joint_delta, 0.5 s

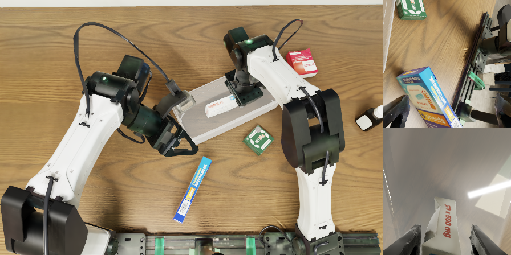R joints 19 131 104 -65 0 82, 408 -110 37, -4 0 -100, -90 -43 3, 40. L joints -18 91 75 -73 52 31, 227 45 211, -22 -75 -62, -65 -37 67, 70. Camera 25 34 900, 32 0 -95, -1 -100 0

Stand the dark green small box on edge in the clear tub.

R501494501499500500499 L500500500500500500501
